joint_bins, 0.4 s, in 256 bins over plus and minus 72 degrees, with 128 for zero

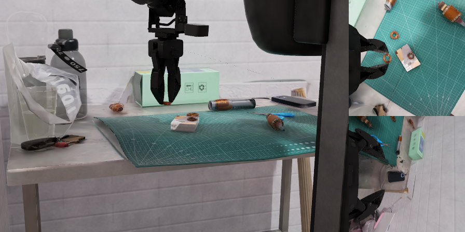R joints 20 -7 -29 -154 18 71 59, 369 -343 179, 78 20 -59, 24 -97 0, 92. L joints -115 48 -142 -121 -1 11 -52, 361 200 68, 0 0 -100, -52 85 0, 33. Camera -821 527 292, 94 -28 -22, -28 -96 0

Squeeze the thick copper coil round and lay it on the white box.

128 128 128 128 128 128 128 255 137 113 134 124 129 138 130 80
